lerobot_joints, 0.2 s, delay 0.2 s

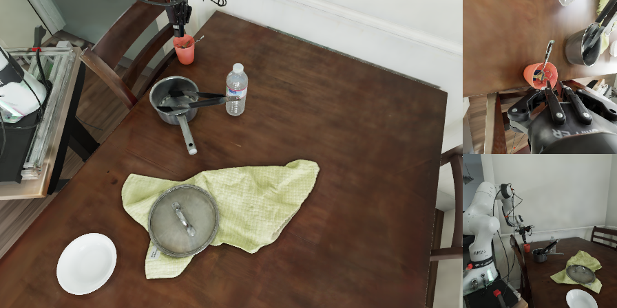R joints 37 32 -3 -106 -21 112 -107, 485 219 114, -12 -53 -84, -42 -74 52, 20. Camera 590 -560 705, 6 45 -89, 100 -7 3
{"j1.pos": 36.8, "j2.pos": 32.2, "j3.pos": -3.5, "j4.pos": -105.6, "j5.pos": -21.1, "j6.pos": 112.1, "j7.pos": -107.1, "grip.pos": 23}

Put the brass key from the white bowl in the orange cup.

{"j1.pos": 38.2, "j2.pos": 27.6, "j3.pos": -3.0, "j4.pos": -99.7, "j5.pos": -19.5, "j6.pos": 101.1, "j7.pos": -109.9, "grip.pos": 57}
